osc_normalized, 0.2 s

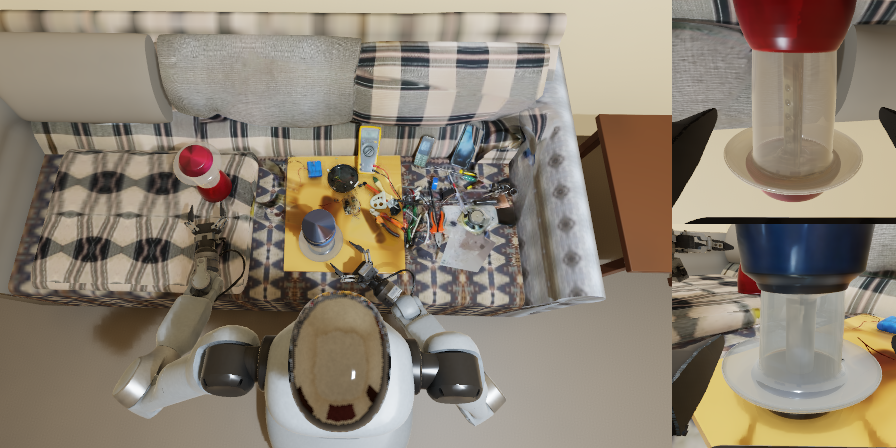R 351 11 62, 63 77 4, 77 -63 1, 98. L 497 470 118, 98 16 -10, -16 99 0, 97. Camera 16 -3 1389, 31 2 -95, 3 -100 -1

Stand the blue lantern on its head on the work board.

[-0.032, -0.040, 0.014, 0.000, 0.000, 0.000, -0.99, 0.000, 0.000, 0.000, 0.000, 0.000, 0.000, -1.00]
